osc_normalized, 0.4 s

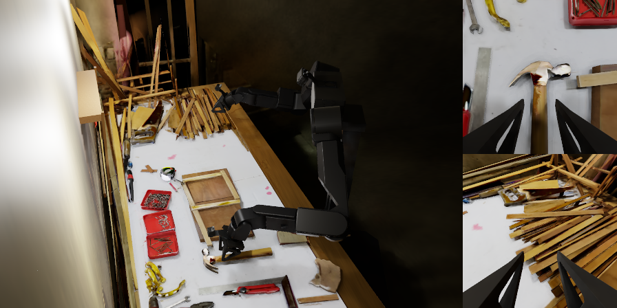R 528 -419 146, 81 -7 -58, -8 -100 0, 53. L 339 489 41, 42 15 -90, 35 -94 1, 49. Camera 153 1562 1228, 12 -82 -56, -99 -14 0

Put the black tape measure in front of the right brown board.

[0.000, 0.000, 0.000, 0.000, 0.000, 0.000, -0.06, 0.154, -0.274, 0.309, 0.009, -0.019, -0.083, -0.14]
